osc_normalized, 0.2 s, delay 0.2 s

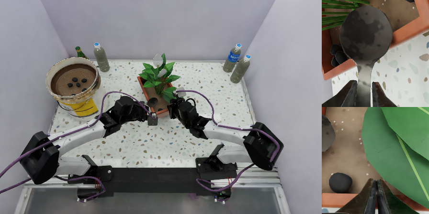R 286 -93 121, 86 37 -34, 35 -93 -13, 0. L 279 36 155, 55 -68 -49, -60 9 -79, 11. Camera -204 10 951, 50 -6 -86, -8 -100 2

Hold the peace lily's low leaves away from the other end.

[0.000, 0.000, 0.000, 0.000, 0.000, 0.000, 1.00, 0.000, 0.000, 0.000, 0.113, -0.150, -0.082, 1.00]
